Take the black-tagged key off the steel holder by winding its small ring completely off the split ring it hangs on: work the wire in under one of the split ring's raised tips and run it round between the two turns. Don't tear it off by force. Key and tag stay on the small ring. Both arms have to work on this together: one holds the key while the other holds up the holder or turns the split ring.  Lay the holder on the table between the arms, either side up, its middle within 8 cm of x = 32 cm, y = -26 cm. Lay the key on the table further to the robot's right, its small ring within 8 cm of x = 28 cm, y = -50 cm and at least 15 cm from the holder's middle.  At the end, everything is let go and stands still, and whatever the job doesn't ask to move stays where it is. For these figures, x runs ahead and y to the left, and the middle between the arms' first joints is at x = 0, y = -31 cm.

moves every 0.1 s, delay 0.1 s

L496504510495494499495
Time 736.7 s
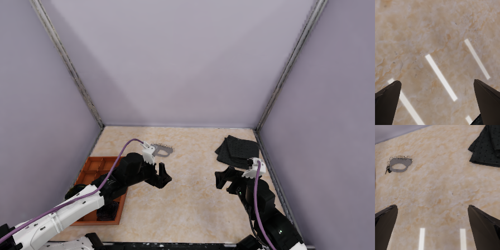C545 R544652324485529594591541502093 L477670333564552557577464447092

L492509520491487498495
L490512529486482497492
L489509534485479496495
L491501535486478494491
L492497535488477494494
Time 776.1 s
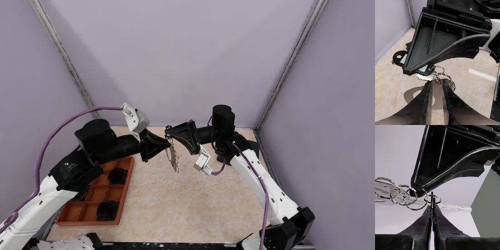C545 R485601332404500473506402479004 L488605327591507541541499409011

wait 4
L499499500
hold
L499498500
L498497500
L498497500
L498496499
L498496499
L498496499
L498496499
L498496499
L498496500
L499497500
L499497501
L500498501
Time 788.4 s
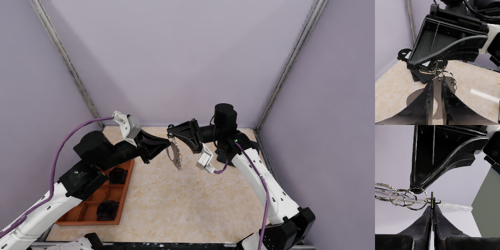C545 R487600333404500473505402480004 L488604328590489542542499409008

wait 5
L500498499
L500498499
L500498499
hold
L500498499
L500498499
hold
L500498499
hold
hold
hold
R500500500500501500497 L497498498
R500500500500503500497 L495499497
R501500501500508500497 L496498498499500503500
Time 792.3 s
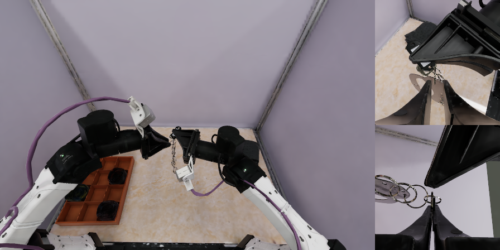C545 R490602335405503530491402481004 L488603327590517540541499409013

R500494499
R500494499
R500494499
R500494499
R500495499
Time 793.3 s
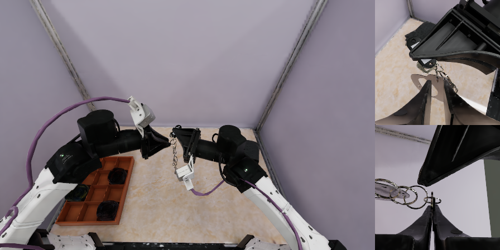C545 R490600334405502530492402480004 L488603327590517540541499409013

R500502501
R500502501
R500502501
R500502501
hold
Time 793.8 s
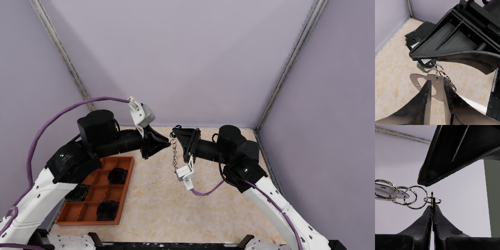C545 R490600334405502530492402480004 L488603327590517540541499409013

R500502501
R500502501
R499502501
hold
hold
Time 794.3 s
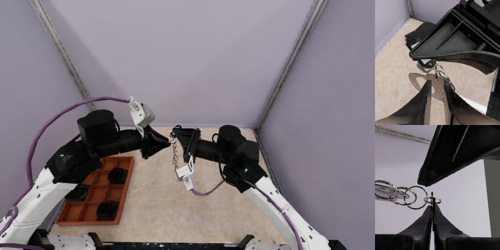C545 R490600334405502530492402480004 L488603327590517540541499409013

hold
hold
hold
hold
hold
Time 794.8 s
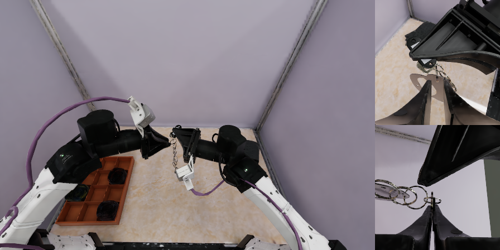C545 R490600334405502530492402480004 L488603327590517540541499409013

hold
hold
hold
hold
hold
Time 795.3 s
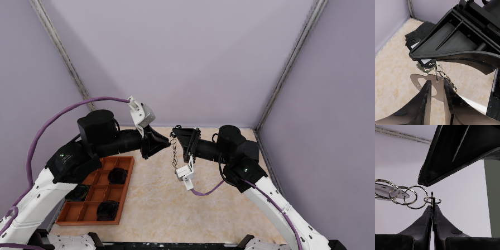C545 R490600334405502530492402480004 L488603327590517540541499409013

hold
hold
hold
hold
hold
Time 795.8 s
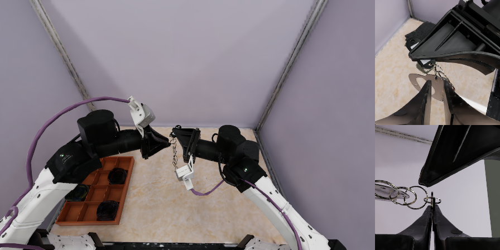C545 R490600334405502530492402480004 L488603327590517540541499409013

hold
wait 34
L501500502
L503500503
L503501504500500500496
L504501504
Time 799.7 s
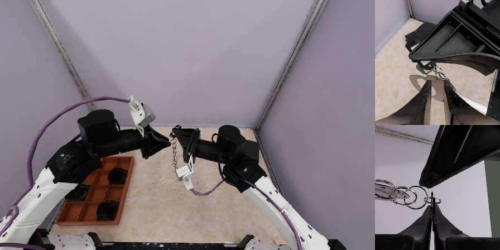C545 R490601334405502530492402480004 L489603327590517540541499409013

L502501502500500500495
hold
hold
hold
hold
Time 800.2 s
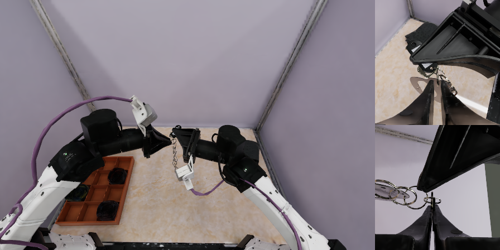C545 R490601334405502530492402480004 L489603328590517540541499409007

hold
L500500500500500500493
L500500500500500500493
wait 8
R500500501
R499501503
R498501504
R497502506
R497503507
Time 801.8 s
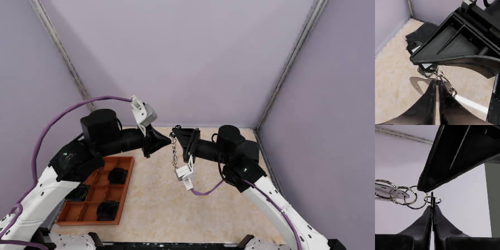C545 R490601335405502530492402480004 L489603328590517541542499409002

R497504507
R497504506
R498505506
R498505506
R499505505
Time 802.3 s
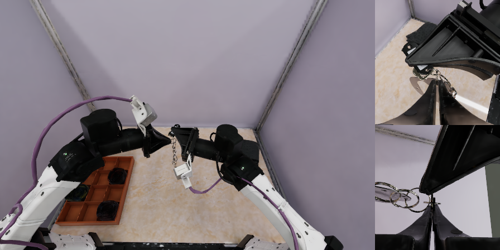C545 R489601336405501530492402479004 L489603329589517541542499409002

R499504504
R500504504
R500504504
R499504504
R499504503
R499504502
R499504502
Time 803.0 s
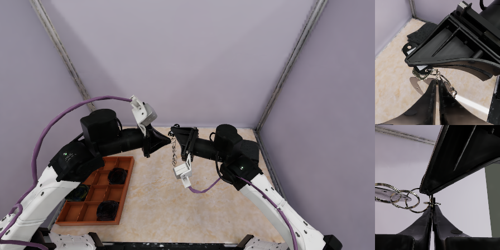C545 R489601336405501530492403479004 L489603329589517542543499410002

R499504502 L501500498
R499504502 L501500498
R499504501 L501500498
R500504501 L501500498
R500503501 L502500498
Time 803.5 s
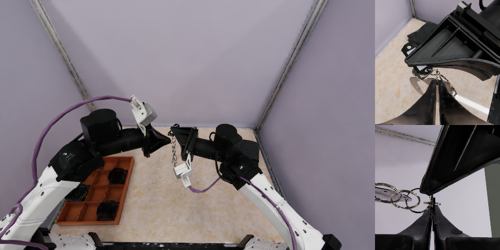C545 R488601337404501529493403479004 L489603329589517542543499410002

R500503501 L502499498
R500502501 L502499498
R500502501 L502499499
R500502501 L502499499
R500502501 L501499498
R500502501 L501499499
R500502501 L501499499
R500502501 L501499499
R500502500 L501499498
L501499498
L501499498
R499502500500496500497 L501497498500501498499
R499502500500492500497 L502495499501501497499
R499502500500489500497 L502493499502501495499
R498500500500487500497 L501492499504501492499
R499497498501487501497 L500491498506500487499
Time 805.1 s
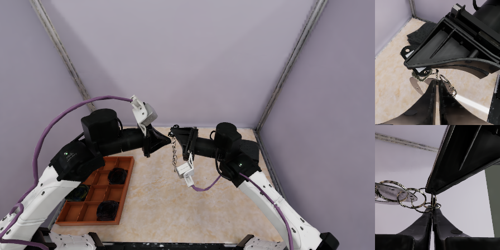C545 R488603337403502523493402480004 L489604329589517542542499409002

R498494497501486501497 L498487497508500483499
R499490494502486502497 L497482493510501478499
R500485494503486502497 L496478492512502475499
R501486495504488502497 L495478492514502472499
R502486497504489502497 L494478492515502471499
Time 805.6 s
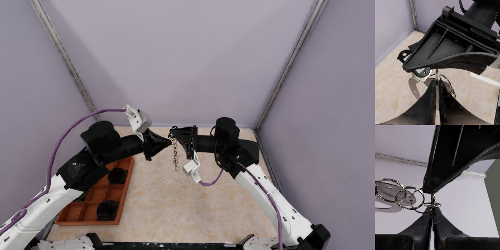C545 R487605338400502505497402481004 L489606330590498543543498410002

R503487497504491502497 L493479491515501470499
R504487498503492502497 L492479491516501469499
R504487499503493502497 L490479491516501469499
R504487500503494502497 L489481491516500469499
R504487501504497502497 L488482492515500469499
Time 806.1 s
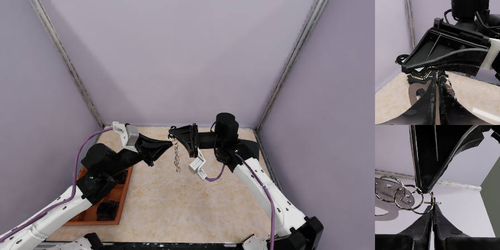C545 R487605337400501491500402482004 L489607329586467539541499409002

R505488503504500501497 L488485493514499470499
R506488504504502501497 L489486494512499471499
R506488505503503501497 L489488495511498473499
R505490504502503501497 L489490494509498476499
R505491504502503501497 L489493495507498478499
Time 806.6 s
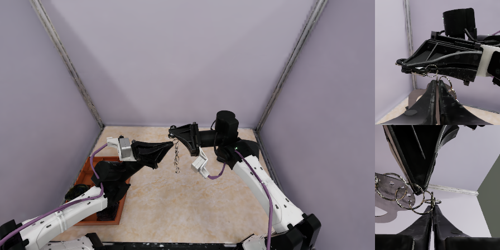C545 R488604336401501489502402480004 L489607329574441531540503408002

R504494505501503500497 L491496496504498483499
R504496504 L492499496502498486499
R503497504 L492500497499498490499
R502500504 L493501497498499493499
R502500505 L493502498497499495499
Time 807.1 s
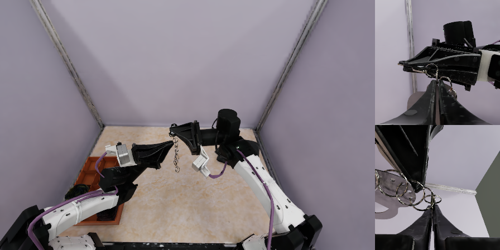C545 R488602336401501489501402479004 L489606328567431528541504409002

R502500505 L493501498497499495499
R502500505 L494502498497499495499
R502500504 L494502498497499495499
R501500504 L495501498497499496499
R500500503 L496501499498500498499
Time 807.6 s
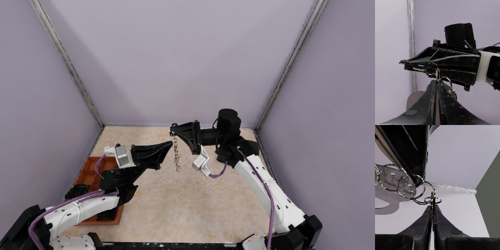C545 R489602337400501490501402479004 L488606328564429529542502409002

L499502499
L499502499
L500502499
hold
hold
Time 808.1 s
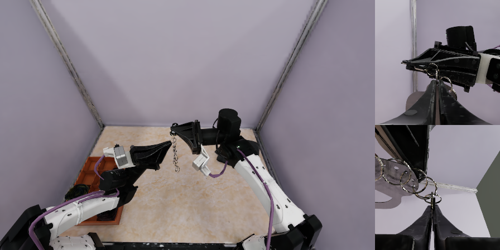C545 R489603338400501491501402479004 L487606328563428530543500410002

hold
hold
hold
hold
hold
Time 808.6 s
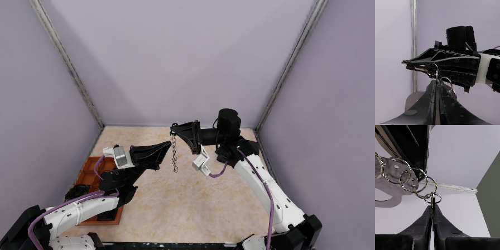C545 R489603338400501490501402479004 L487606328563428530543499410002

hold
hold
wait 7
R500498500 L501500498
R499498499 L500499498
R499495498501502501497 L499496497500501500499
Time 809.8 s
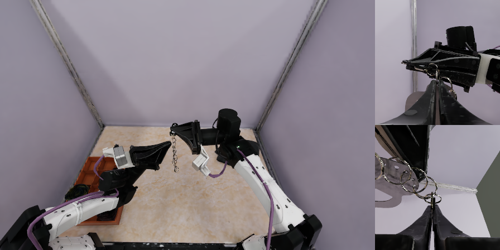C545 R489602337400501491501402479004 L487606328563428530543499410002

R499493497 L499494496501501499499
R498490495501503501497 L498491494501501497499
R498488494500503501497 L497489492502501497499
R498484491500503501497 L496486489503501496499
R498482489 L496484488504501495499
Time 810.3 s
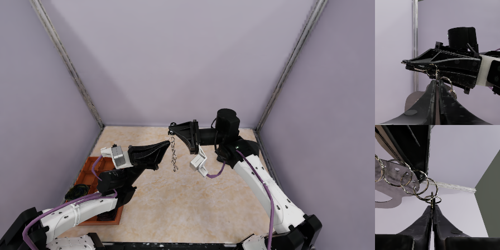C545 R487601337400501492501403477004 L485604327561427531544498410002

R499482489499503500497 L497483487504501495499
R499481488498504500497 L497482487504501494499
R499481488498504500497 L497481487505501494499
R499480488499504500497 L497480487505501494499
R500480489499504500497 L498480487505501495499
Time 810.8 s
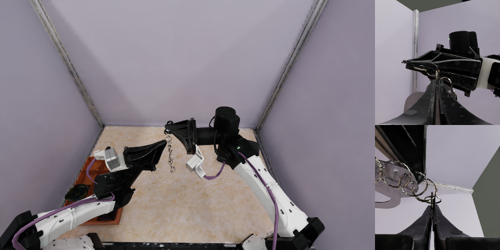C545 R485596334400501493500402478004 L483600324556423530543497410002

R501480490499504501497 L499480488505501495499
R501481491500504501497 L500481489505501496499
R501483492500504501497 L500483491505501496499
R501484493500504501497 L501485491505500497499
R501485493500503501497 L501486492505500497499
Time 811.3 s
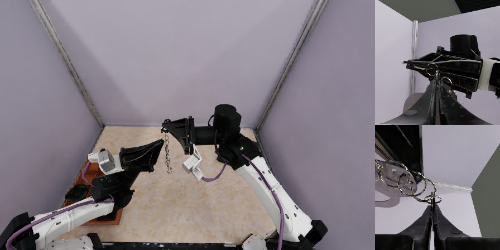C545 R483591330400502496499402478004 L481595321551418527543497410002

R502487495500503501497 L503488494504500498499
R502489496500503502497 L503490495504500499499
R502491498500503502497 L504492497503500500499
R503492498 L504493498503500500499
R503492498 L504493497503500501499
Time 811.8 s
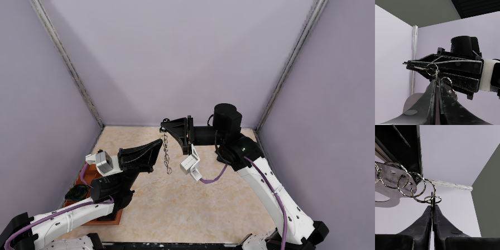C545 R483589329400502498498402479004 L481594320549417526543497410002

R503492498 L505493497503500501499
R503492497 L505493497503500501499
R504492497 L505493497503500501499
R504492497 L505493497503501501499
R504492497 L505493497503501501499
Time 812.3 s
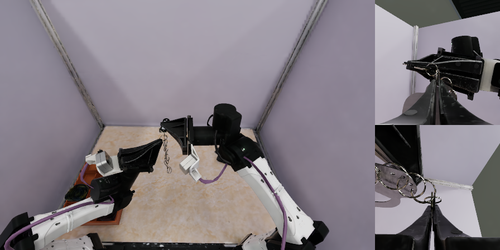C545 R483589329400503499498402479004 L481594320549417527543497410002

R506491495501507502497 L505493497503501501499
R507491494501513502497 L505493497503501501499
R509491493501517502497 L505493497503501501499
R510492493501519502497 L506495498503501501499
R510494494500518502497 L506497500
R509497496499518501497 L505500503
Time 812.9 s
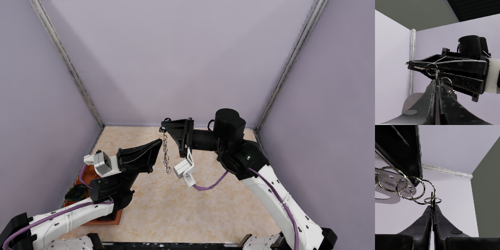C545 R484587328401502514495403477004 L481591318548416524542498409002

R508500497498519501497 L504504505
R508501497498519501497 L503505506
R509499496499520502497 L502504505
R509497494499520502497 L501503504
R508496494499514503497 L500502503
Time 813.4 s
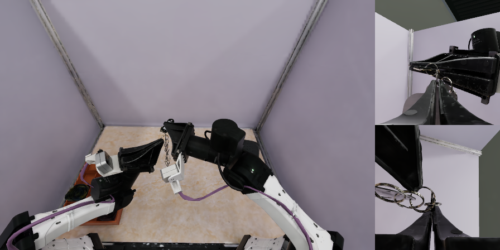C545 R485587328409504542487403480004 L482592318550416522541500409002

R507496494499507503497 L499502504
R505497494499501503497 L500502504
R503496492500498503497 L500502504
R501495491500496504497 L499501503
R501494490501496504497 L498500502
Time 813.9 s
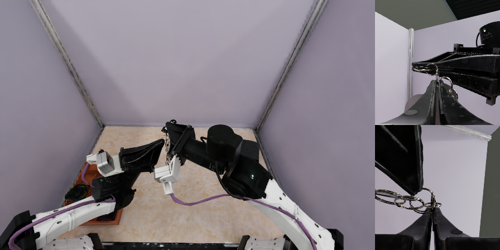C545 R486587328414505550483403482004 L483592319550416522542501409002

R500493489501495504497 L498499501
R499493490501495504497 L497499502
R498493492501495503497 L497499503
R497494493501496503497 L496499503
R497494494501496502497 L496499503
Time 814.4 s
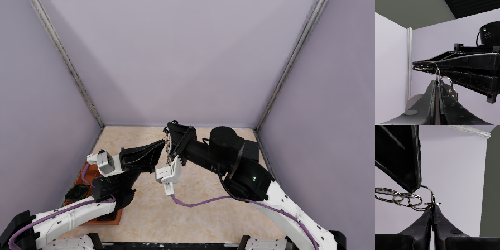C545 R487587327414503550486403482004 L483592318551417521541502409002

R498495495501497501497 L496499503
R499496496 L497499503
R500497497 L497499503
R500497498 L497500503
R500498498 L498500503
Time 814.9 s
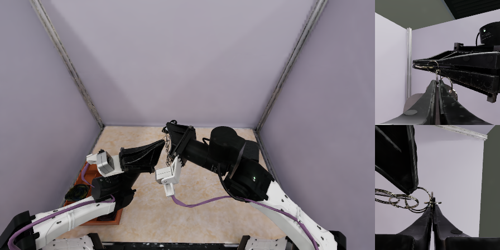C545 R487586327413502549487403481004 L483592318551417521540501408002

R501498498 L498500503
R501498498 L498500503
R501498498 L498500503
R501499499 L498500503
R501499499 L499500503
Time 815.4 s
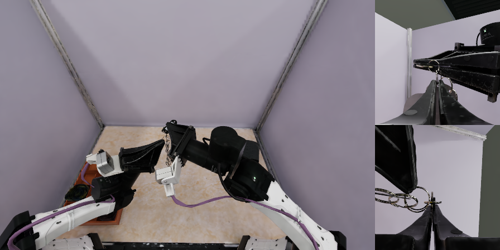C545 R487586327412502548488403481004 L483592318551416521541501409002

L499501502
L500501502
hold
L500501502
L500501502
L500501502
R499501501
R499501502
R499501503
R498501503
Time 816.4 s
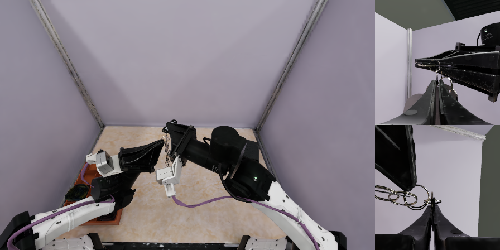C545 R487586326412502548487403481004 L483592318550416522540501409002

R498501503 L500501501499499500514
R497501502 L501501502499499501508
R497501503 L501499502498499504506
R497504504 L505499499498501510500
R497504505 L506496497498502513500
R497504505 L506494495498503514500
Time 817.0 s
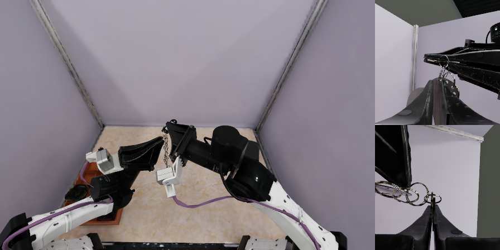C545 R487585326412501547488403480004 L482592321552419529544496410008

R497504505 L508494494500504511500
R497504504 L509496493501504509500
R498503504 L511499493503505507500
R500501503 L510499491504505506500
R501500502 L508495489505505504500
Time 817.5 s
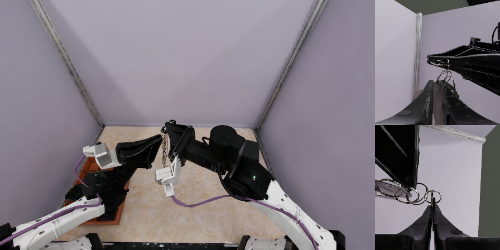C545 R486586326412502547487403481004 L481592322556424534546494411008

R502499501 L507494489505505504500
R502499501 L506494489505505503500
L504496490504504502500
L502498493503503501500
L501499496
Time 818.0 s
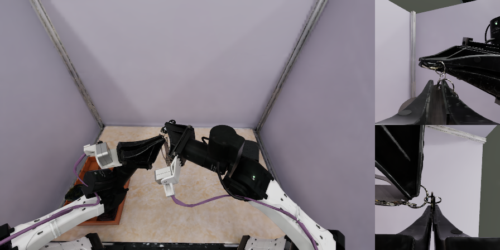C545 R486586327412503547487403481004 L483591320560426529542499409008

L500498497
L499498499
L498498500
L498498500
L498498500
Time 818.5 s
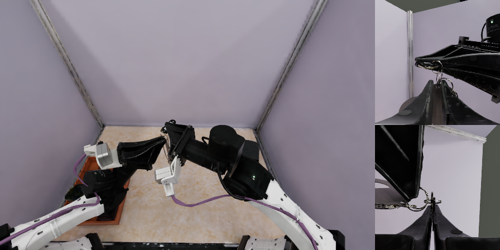C545 R486586327412503547487403481004 L484591320561426528541500409008

L498499500
L498498500
L498499500
L498499500
hold
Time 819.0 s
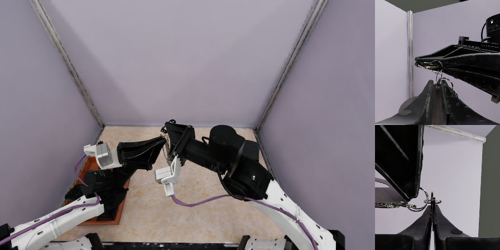C545 R486586327412502547487403481004 L484591320561426528541500409008

hold
hold
hold
hold
hold
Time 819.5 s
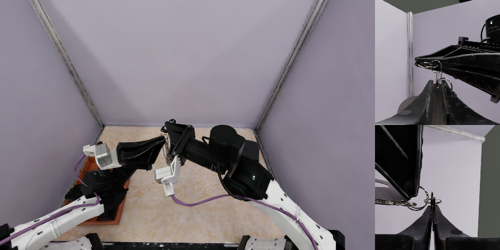C545 R486585327412502547488403480004 L483591319561425527541500409008

hold
hold
hold
hold
hold
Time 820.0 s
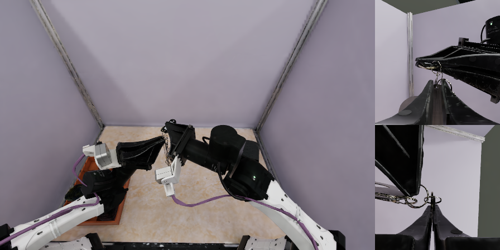C545 R486585327412502547488403480004 L483590319560425527541500409008

hold
L502502501
L503504501499500502500
L504505502498500505500
L505506502496500507500
L506507503494500511500
L506508503493500515500
L507507504492500519500
L508509504491500522500
L508511504489500525500
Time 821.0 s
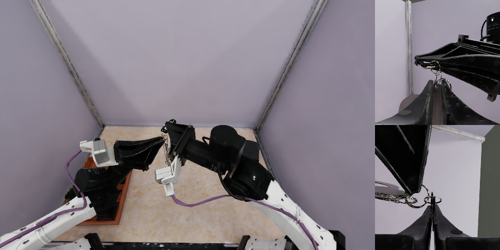C545 R486586327412502547488403480004 L482589319569434532541499409008

L510516505487500527500
L510519506486500530500
L509522506485500531500
L508523505485500533500
L507525504484501533500
